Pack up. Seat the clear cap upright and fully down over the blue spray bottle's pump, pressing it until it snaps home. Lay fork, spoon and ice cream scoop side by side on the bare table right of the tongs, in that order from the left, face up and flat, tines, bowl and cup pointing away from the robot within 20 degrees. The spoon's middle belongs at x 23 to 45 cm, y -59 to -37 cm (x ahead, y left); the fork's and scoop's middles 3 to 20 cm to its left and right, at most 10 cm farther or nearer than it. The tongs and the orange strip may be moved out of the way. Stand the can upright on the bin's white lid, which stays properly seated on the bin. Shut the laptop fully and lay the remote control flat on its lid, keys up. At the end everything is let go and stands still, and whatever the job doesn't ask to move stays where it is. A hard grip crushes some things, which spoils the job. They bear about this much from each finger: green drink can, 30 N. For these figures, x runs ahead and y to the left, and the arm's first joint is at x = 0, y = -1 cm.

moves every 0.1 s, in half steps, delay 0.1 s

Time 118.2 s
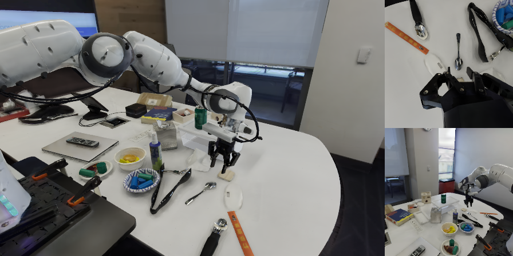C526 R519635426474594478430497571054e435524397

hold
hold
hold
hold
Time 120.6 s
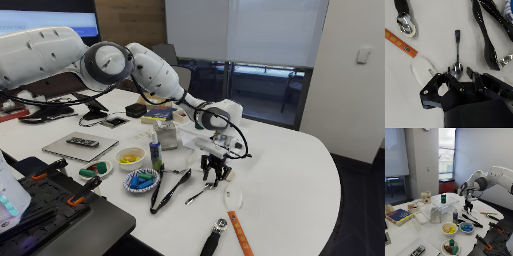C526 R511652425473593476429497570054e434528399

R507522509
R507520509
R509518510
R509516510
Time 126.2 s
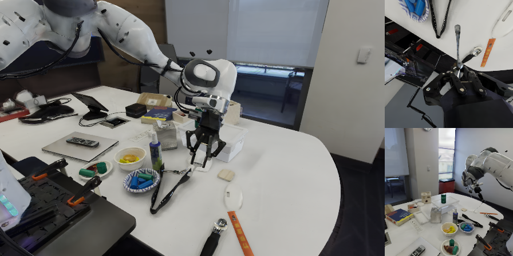C526 R497603388468579447595528485035e410500416

R474506398402546475490
R484520402401522497490
R493530410404504511490
R505542424413496519490
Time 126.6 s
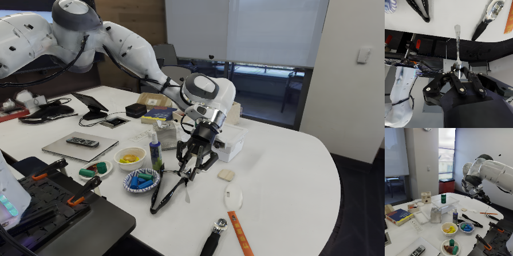C526 R487602369456550425588507453035e411515419

R511554435423494521490
R516568457442494519490e568642442
R520578474458494512490e570616432
R524578495474496504490
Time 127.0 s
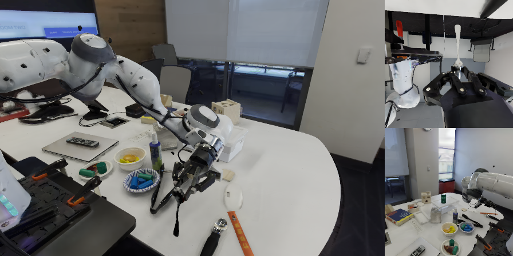C526 R485609359453521414588503453035e415532417

R526568511486498498490
R525544517493498497490
R522528520495498496490e532526466
R518518519495496496490e524516473
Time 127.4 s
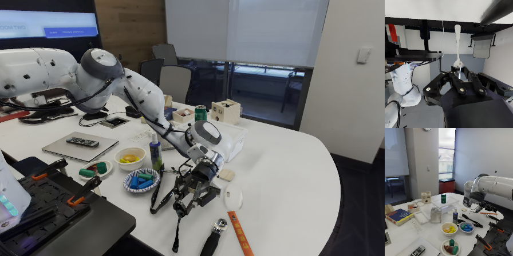C526 R486617357453514413588503453035e421540411

R514514519495498496490
R510512517
R510508517
R511508516
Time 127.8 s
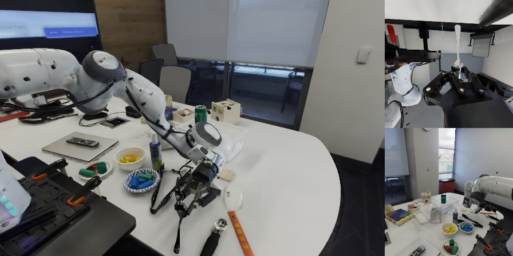C526 R486618358454512412589501454035e423541410

R510508513
R509506510
R504504506
R501504503
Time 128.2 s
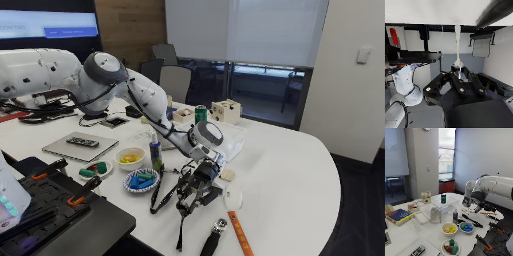C526 R488619359454513412588500453035e424542408

hold
R499502497
R500502496
R499500497
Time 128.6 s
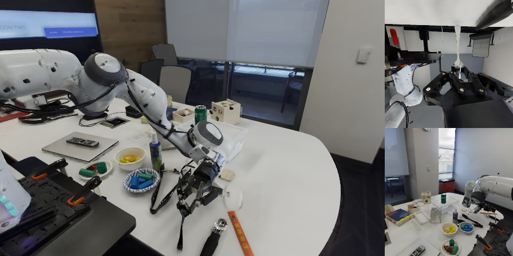C526 R488619360454513412589500454035e424542408

hold
hold
R502496501
R502496501
R502496501
R500496500
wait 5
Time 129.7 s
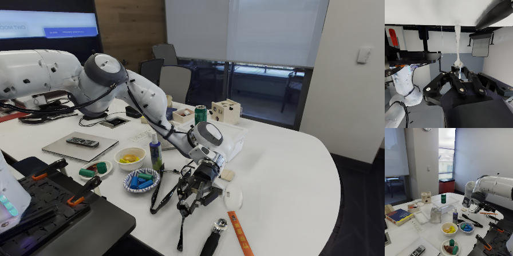C526 R488619360455512412589500454035e424543408

hold
hold
hold
hold
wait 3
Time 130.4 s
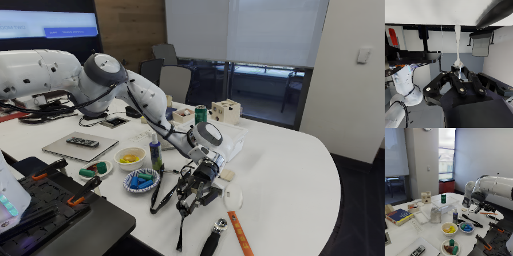C526 R488619359455512412589499454035e424543408

hold
R502508501
R502516501
R502522501
R502526501e519500480
R503530503e524502473
R506530507
R517528522506502496490
R525526539508504492490
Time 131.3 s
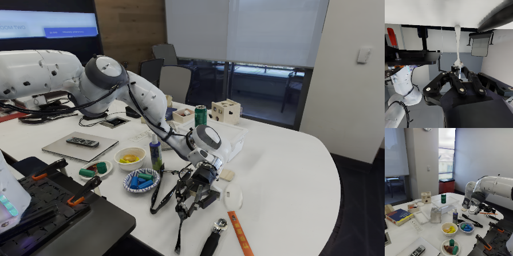C526 R487621359456510411590502456035e425544406

R531532550516504487490
R532538553522504485490e538500457
R530546552525504482490e533490464
R527550553528504480490
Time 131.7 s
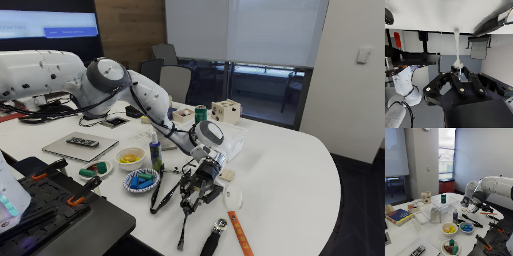C526 R490623365456516411590502456035e427544404

R527554553533506479490
R529558554535506478490
R528562551535506478490
R524564550535508478490
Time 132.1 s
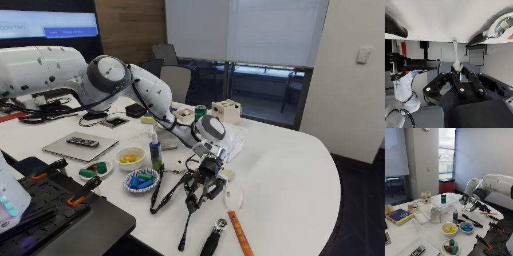C526 R495628372459531414591502458035e429541403

R520566545535510478490
R515566541535510480490e520460485
R510566537535510480490e519454486
R509564534536512483490
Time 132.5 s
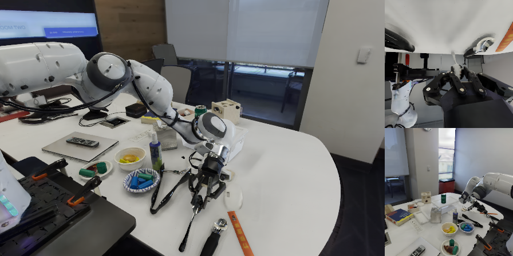C526 R498635378463545419591501458035e430538402

R507560529534510482490
R505558528533510484490
R500554526530510485490
R493552525528512486490
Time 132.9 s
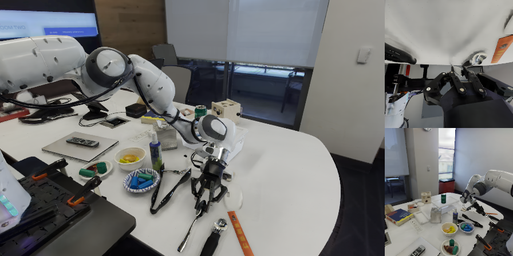C526 R501645381467560427591500459033e431533402

R491536520522512490490
R489520515517512492468
R491508511511512494474
R493502512509512495482
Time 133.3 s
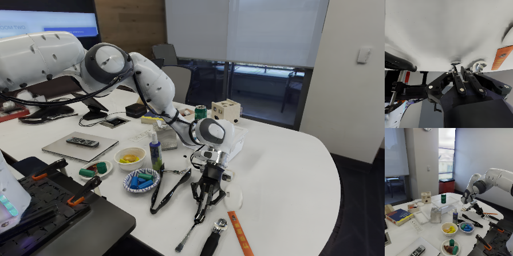C526 R501649382469565431591500459014e431531402

R500500500500500500490
R500500500
hold
R502500496
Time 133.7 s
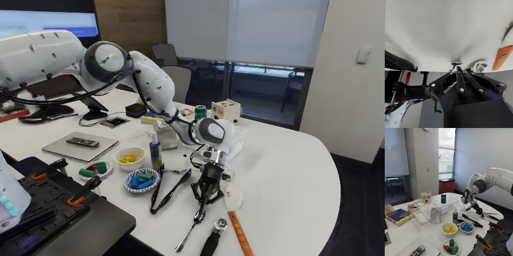C526 R500649383468566432591501458000e431530402

R503500497
R503498497
R503500497
hold
